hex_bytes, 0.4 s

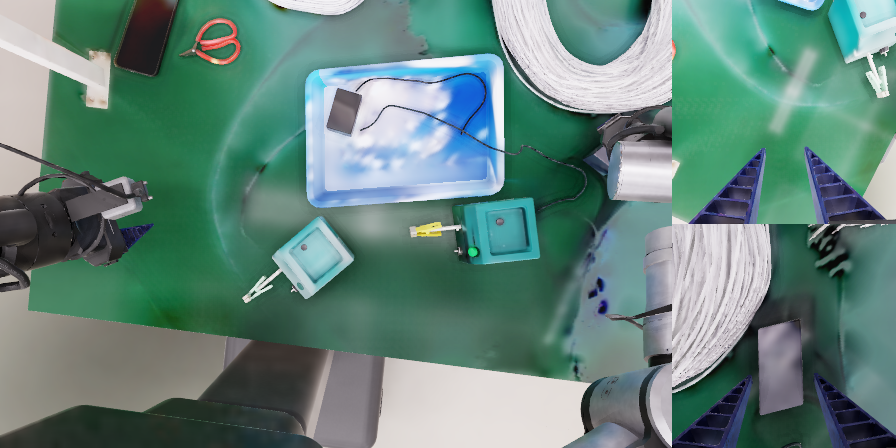R 411 815 99, 32 91 25, 64 -1 -77, 64. L -338 701 -2, 35 93 14, 35 1 -94, 41. Camera 868, -7 100 -3, 100 7 0

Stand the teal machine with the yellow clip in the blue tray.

76980B4DB94F71C3EC97980080080080080080098C
